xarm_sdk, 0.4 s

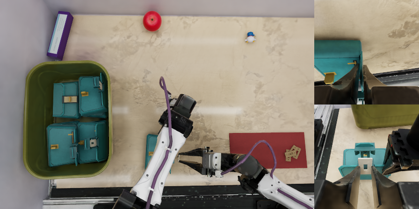R 211 87 126, 7 99 -12, 100 -7 -1, 22. L 266 115 63, -9 -8 -99, -7 -99 9, 3. Camera 307 199 870, 12 -4 -99, -1 -100 4
right.set_servo_cartesian([211.1, 87.0, 126.3, -174.4, -83.1, 80.2])
right.set_gripper_position(215)
left.set_servo_cartesian([266.4, 114.8, 63.0, 174.8, 5.0, -4.4])
left.set_gripper_position(28)

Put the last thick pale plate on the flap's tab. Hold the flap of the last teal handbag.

right.set_servo_cartesian([211.4, 100.9, 121.4, -170.4, -83.1, 76.0])
right.set_gripper_position(0)
left.set_servo_cartesian([266.4, 114.9, 63.0, 174.8, 5.0, -4.5])
left.set_gripper_position(0)
